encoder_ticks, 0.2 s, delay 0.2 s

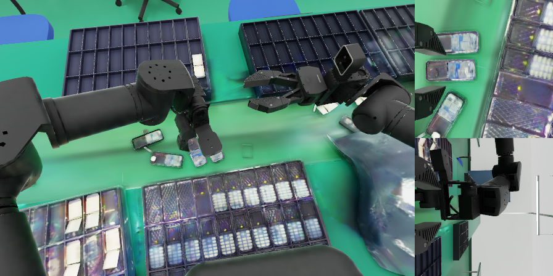R joints -68 -68 87 -95 -81 -21 62, 456 -111 311, 0 100 0, 100 0 -1, 51. L joints 77 158 63 -91 6 -9 -69, 425 38 101, 1 0 -100, -26 97 0, 48. Camera 155 36 782, 39 -5 -92, -14 -99 0
1279,1271,3035,972,1127,1814,2758,51,2920,3842,2764,1018,2114,1946,1264,48

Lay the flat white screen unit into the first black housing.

done
